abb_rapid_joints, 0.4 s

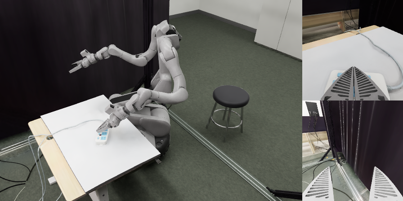R joints -67 -1 0 -103 1 -55 0, 516 -230 109, 91 0 -41, 1 -100 1, 119. L joints 110 33 -47 -120 -25 63 -31, 210 560 56, 77 2 -64, 3 -100 0, 0. Base. Camera -50 1885 1187, -5 -82 -56, -100 6 0
T_ROB_R: MoveAbsJ [-66.6,-0.8,-0.4,-102.8,0.5,-55.0,-0.1], vmax, fine, tool0;
T_ROB_R: g_MoveTo 119.0;
T_ROB_L: MoveAbsJ [109.8,32.7,-47.0,-120.2,-24.6,62.9,-31.0], vmax, fine, tool0;
T_ROB_L: g_MoveTo 0.0;
Set_base [0.0,0.0,0.0];

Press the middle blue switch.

T_ROB_L: MoveAbsJ [111.6,32.6,-47.1,-119.5,-25.5,60.7,-30.2], vmax, fine, tool0;
Set_base [0.0,0.1,0.0];
